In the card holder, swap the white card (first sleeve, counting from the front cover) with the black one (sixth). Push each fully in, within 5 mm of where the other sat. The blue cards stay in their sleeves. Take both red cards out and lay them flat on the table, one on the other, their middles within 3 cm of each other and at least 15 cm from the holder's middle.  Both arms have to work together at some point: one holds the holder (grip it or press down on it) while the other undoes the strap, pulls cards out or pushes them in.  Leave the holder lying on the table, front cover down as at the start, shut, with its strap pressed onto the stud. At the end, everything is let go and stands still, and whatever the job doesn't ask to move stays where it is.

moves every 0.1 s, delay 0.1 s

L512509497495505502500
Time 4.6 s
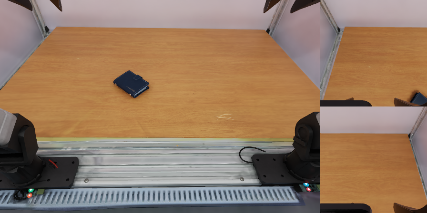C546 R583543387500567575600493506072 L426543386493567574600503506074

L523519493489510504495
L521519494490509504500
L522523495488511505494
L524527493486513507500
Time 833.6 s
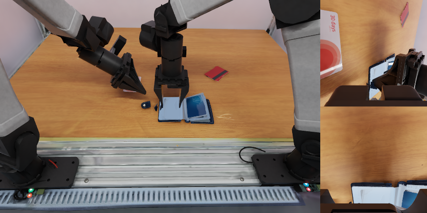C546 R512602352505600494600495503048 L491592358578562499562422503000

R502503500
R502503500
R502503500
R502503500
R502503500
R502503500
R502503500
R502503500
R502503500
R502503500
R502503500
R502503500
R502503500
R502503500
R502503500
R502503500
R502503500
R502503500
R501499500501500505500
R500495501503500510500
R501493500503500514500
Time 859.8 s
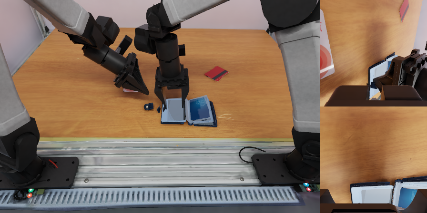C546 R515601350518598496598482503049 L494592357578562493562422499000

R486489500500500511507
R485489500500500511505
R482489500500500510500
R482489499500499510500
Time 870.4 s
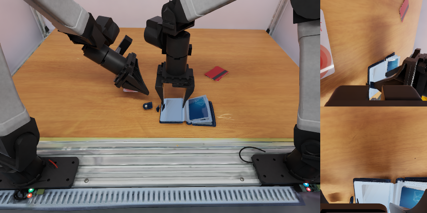C546 R513600350501600497600499500057 L494592357578562493562422499000

R502502498
R502502498
R502502498
R501502499
R501502499
R501502499
R501502499
R501502499
R501504499
R501506498499500498500
R501508497498500498500
R501510497498500497500
R501512497497500497500
R501514496497500496500
R501513497497500497500
R500511498498500497500
R500508499
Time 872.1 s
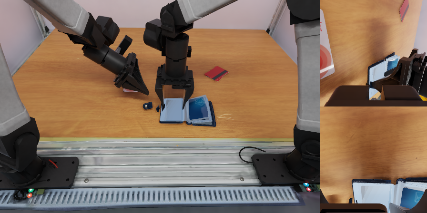C546 R513601350502600496600498499057 L494592357578562493562422499000

R500508499
R500508499
R500508499
R501507499
R501504499
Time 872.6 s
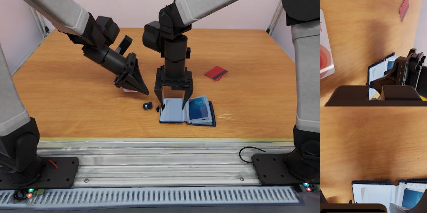C546 R513602350504600495600496499057 L494592357578562493562422499000

R501502500
R501502499
R501502499
R501502499
R501502499
R501502499
R501502499
R501502499
R501502499
R501502499
R501503499
R502504499
R502504498499500499496
R503504498
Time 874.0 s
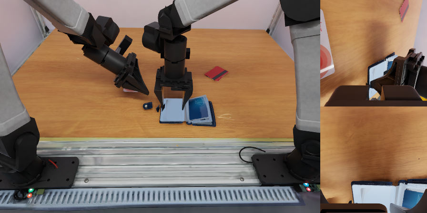C546 R513603350504600495600496500057 L494592357578562493562422499000

R502504498
R502504498
R503504498
R502504498
R502504498499500499495
R503504498499500499495
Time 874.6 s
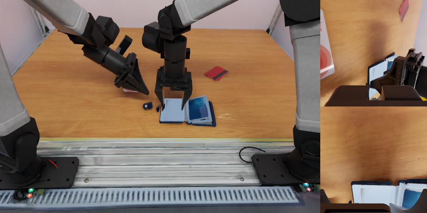C546 R513603350504600495600496500053 L494592357578562493562422499000

R503504498
R502504498
R502504498
R502504498
R502504498
R502504498
R502504498
R502504498
R502504498
R502504498499500499495
R502504498499500499495
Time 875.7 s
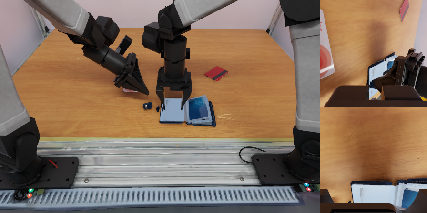C546 R513602349505600495600495500048 L494592357578562493562422499000

R502504498499500499495
R502504498499500499505
R502504498
R502504498
R502504498
R502504498
R502504498
R502504498
R502504498
R502504498
R502504498
R502504498
R502504498
R502504498
R502504498
R502504498
R502504498
R502504498
R501500499501500502500
R500497500502500505500
R501493500503500512500
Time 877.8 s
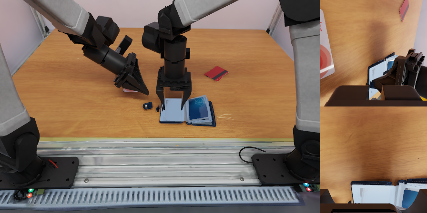C546 R513602350504600495600496500047 L494592357578562493562422499000

R501490499503500518500
R502488498502499522500
R503486498500499524500
R504485498500499525500
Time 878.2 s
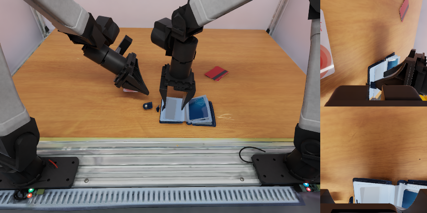C546 R514602349488599499599512500047 L494592357578562493562422499000

R505484497500499524500
R506484497501499525500
R508483496501499526500
R510483496501498527500 L510505498500501499500
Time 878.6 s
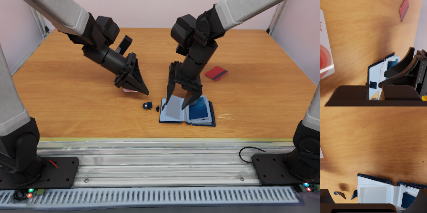C546 R514600350463593500593537499047 L494592357578562493562422499000

R511482496502498527500 L520509495
R512483495502498524500 L526514492498502499500
R513485495502498521500 L525520487494502501500
R510487495502498515500 L516520489494500503500
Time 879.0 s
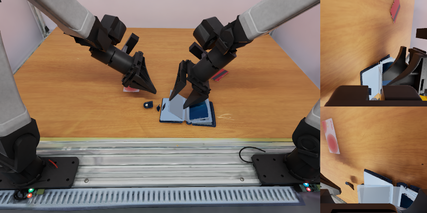C546 R516599350440580501580560499047 L500592357580559494559419493000

R510487495502498515500 L513517492495498503500
R509487496503499515500 L512514495496498503500
R510487495503499515500 L511515495496498503500
R508489496503499510500 L507514496496499504500
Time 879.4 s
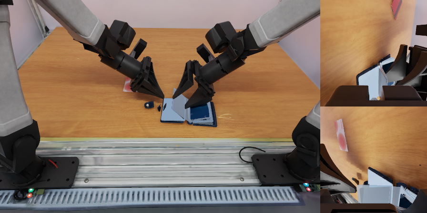C546 R517598350428570502570572499047 L506594355581559492558419494000

R507490496502499506500 L506513497497499503500
R505490497503499504500 L506512497497499503500
R505491497503499503500 L508511498498499503500
R504491497503499503500 L509511498498499502500
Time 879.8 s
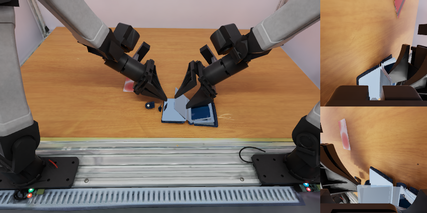C546 R518597349425567501567575499047 L508596354580559492559420496000

R504491498503499503500 L510511499
R503491499503499503500 L507510499498499502500
R501492500502499503500 L504509499498499503500
R499493500 L502508501
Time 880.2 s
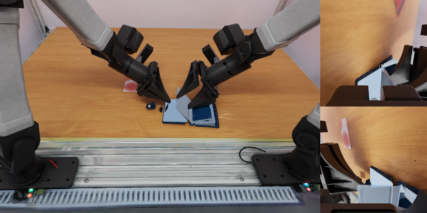C546 R519596349425566502566575500047 L510597354580559491559420497000

R499496500 L502508502
R499497500 L502507501
R499498501 L502507501
L502505502
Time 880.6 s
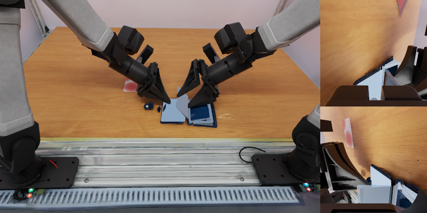C546 R519596348424565502565576501047 L510597354580560491560420497000

L502502503
L502500503
L501498502
hold
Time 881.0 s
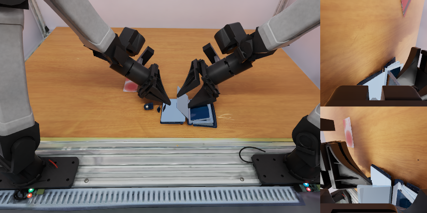C546 R519595348423564502564576501047 L510599354579561491561421498000

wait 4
R500498501 L503501499
R501497501 L505502498
R501496501501501501500 L507503498
R501495502502500502500 L508504499
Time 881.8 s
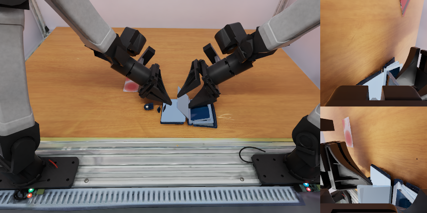C546 R520595348424565502565576500047 L511599353579561491561421497000

R501496501 L505504500
R500498500 L502502501
L501501501
hold
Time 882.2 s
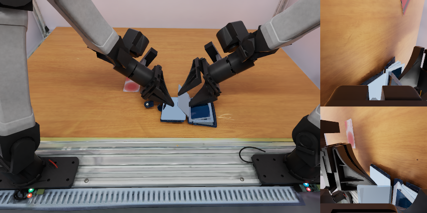C546 R520594349423564502564577501047 L513599353579561491561421498000

L500503501
L500506500499499501500
L499508498
L498509498
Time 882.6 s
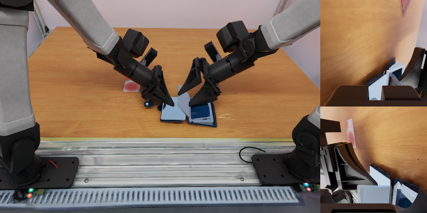C546 R520594349423563502563577501047 L513600353579561491561421498000

L498508497498500501500
L497510496497500502500
L497510495497500502500
L496512495497500503500
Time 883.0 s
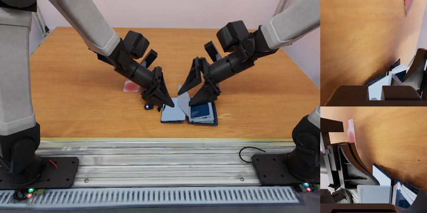C546 R520594349423563503563577501047 L513601353579561491561421499000

L496512495497500503500
L496512495497500503500
L495512495498500503500
L495512495498500503500
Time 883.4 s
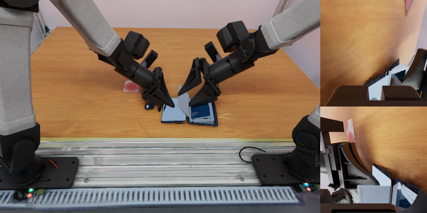C546 R520594349423564503564577501047 L513601353579561490561421500000

L495512495498500503500
L495512495498500503500
L495511496498500503500
L495510496498500503500
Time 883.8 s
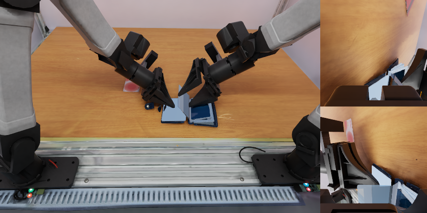C546 R520595349423564503564577501047 L513601353579561490561421500000

R499498500 L495510496499500503500
R499498500 L495509496499499503500
R499498500 L495509496499499503500
R499498500 L495509496499500503500
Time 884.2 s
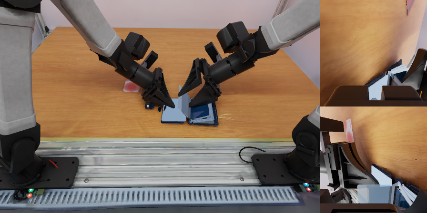C546 R520595349423564503564577501047 L513602353579560489561421500000

R499498500 L495508496499500503500
R499498500 L495508496
R499498500 L495508496
R499498500 L495508496
R499498500 L495508496
R499498500 L495508496
R499498500 L495508496
R498499500 L495508496
R498501500 L495508496
R497502501 L495508496
R497504501 L495508496
R497505501 L495508496
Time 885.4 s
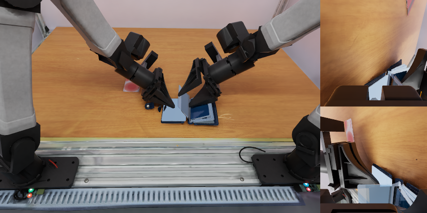C546 R520595349423564503564577501047 L513602353579560489561421500000

R496506501499501499500 L495508495
R495507501 L495508495499500503500
R494508501498501498500 L495508495499500503500
R495508501498501498500 L496505496500500502500
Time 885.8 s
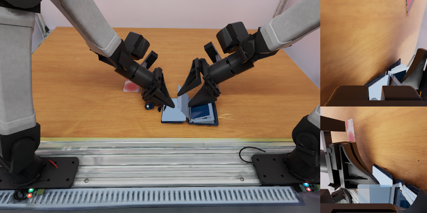C546 R520595349422563503563577502047 L513602353579560489561420500000

R496507501498501498500 L497502497
R496505501498501498500 L497498498502500501500
R496505501498501498500 L498495499
R496505501 L493492500503500500500
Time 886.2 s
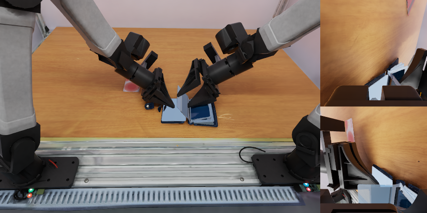C546 R519595349423563503563577502047 L513602353579560489561421500000

R496505501 L489488501503500500500
R497504502 L485485502504500499500
R499503504 L484482504505500498500
R500505505500502492500 L475477508505500497500
